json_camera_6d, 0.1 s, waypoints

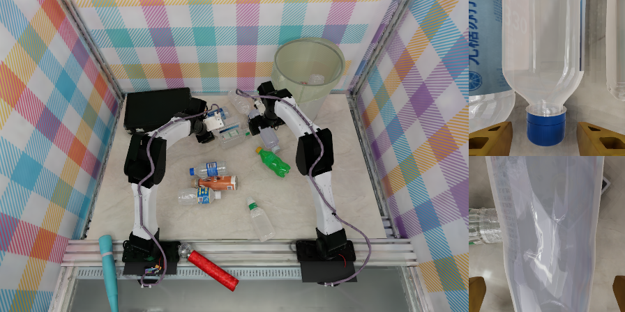R 133 -121 1108, -7 30 95, 91 -37 18, 92. L -116 -107 1130, 24 4 97, 40 91 -14, 45. Camera 970, -2 -50 -87
{"right": {"position": [0.133, -0.121, 1.108], "rotation": [-0.403, -0.881, 0.246, 0.913, -0.368, 0.177], "gripper": 0.092}, "left": {"position": [-0.116, -0.107, 1.130], "rotation": [0.887, -0.416, -0.199, 0.395, 0.908, -0.137], "gripper": 0.045}}

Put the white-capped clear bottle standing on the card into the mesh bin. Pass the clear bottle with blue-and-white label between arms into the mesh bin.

{"right": {"position": [0.130, -0.113, 1.136], "rotation": [-0.414, -0.876, 0.248, 0.907, -0.376, 0.189], "gripper": 0.093}, "left": {"position": [-0.117, -0.100, 1.149], "rotation": [0.891, -0.416, -0.180, 0.396, 0.908, -0.136], "gripper": 0.044}}
